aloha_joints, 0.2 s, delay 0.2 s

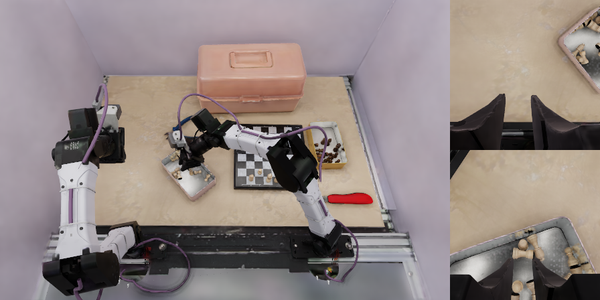R joints 48 128 97 -22 -50 -46, 267 166 79, -32 80 -50, 93 37 0, 21. L joints 11 59 67 -63 6 9, 233 336 224, 58 1 -82, 0 -100 -2, 29. Camera -162 13 956, 49 0 -87, -1 -100 0
[0.188, 1.027, 1.175, -1.094, 0.099, 0.159, 0.33, 0.839, 2.239, 1.701, -0.379, -0.873, -0.799, 0.23]

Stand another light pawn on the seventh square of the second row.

[0.188, 1.027, 1.175, -1.094, 0.099, 0.159, 0.33, 0.876, 2.299, 1.719, -0.313, -0.851, -0.775, 0.23]
